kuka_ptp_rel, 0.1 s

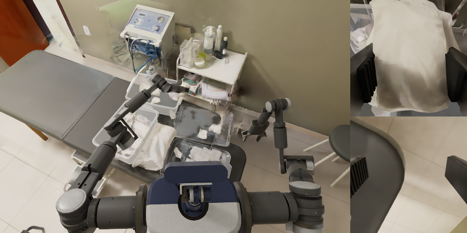R joints -58 64 89 -103 33 134 11, 453 -412 117, -4 2 -100, -2 -100 -2, 75. L joints -157 -102 148 -41 147 -54 150, 786 -13 232, 61 -30 -73, -36 -93 9, 42. Camera -134 47 1276, 56 0 -83, -3 -100 -2

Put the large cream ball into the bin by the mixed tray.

L: PTP_REL {A1 -2.02, A2 -0.25, A3 -1.16, A4 3.01, A5 -0.79, A6 -0.76, A7 1.41}
L: GRIP(0.0)
